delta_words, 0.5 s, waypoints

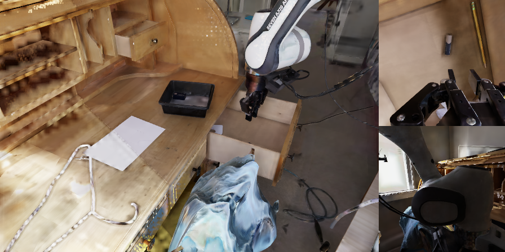R 214 536 770, 0 100 -1, -69 -1 -72, 28. Camera 525, 0 60 80, 100 0 0

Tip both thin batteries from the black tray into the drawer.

R left 49 up 112 away 1 ccw 15 open 11
